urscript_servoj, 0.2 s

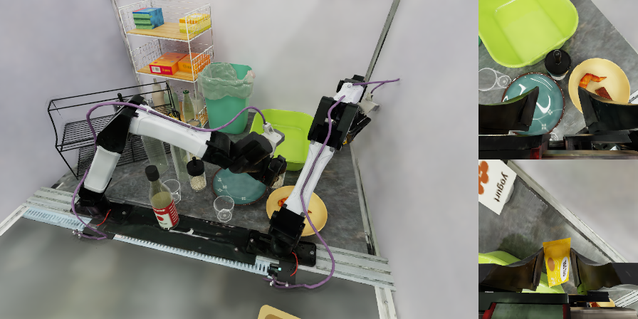R joints -20 140 133 -59 16 27, 505 -505 91, 31 -38 -87, -76 -65 1, 56. L joints -79 124 98 -16 -38 -27, 206 -222 118, 72 -45 -52, -54 -84 -1, 83. Camera -359 -259 682, 72 17 -68, 23 -97 0
servoj([-0.3451, 2.4348, 2.3164, -1.0212, 0.2817, 0.4636]) # right
rq_move(86) # right
servoj([-1.3725, 2.1648, 1.7028, -0.2728, -0.6656, -0.4732]) # left
rq_move(2) # left

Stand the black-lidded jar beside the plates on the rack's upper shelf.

rq_move(104) # right
servoj([-1.3698, 2.1734, 1.7126, -0.2754, -0.6640, -0.4696]) # left
rq_move(1) # left
